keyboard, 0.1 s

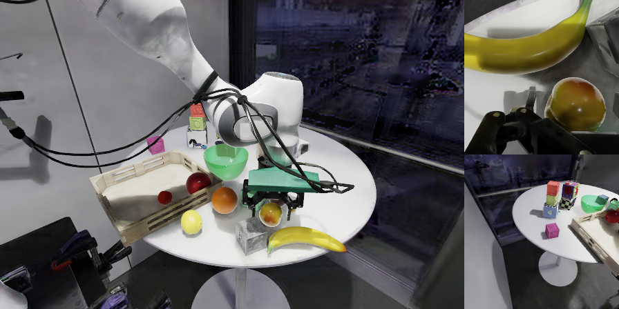R 95 430 454, 0 100 -3, -100 1 10, 81. Camera 459, 0 48 88, 100 1 0

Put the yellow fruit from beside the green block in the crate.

-
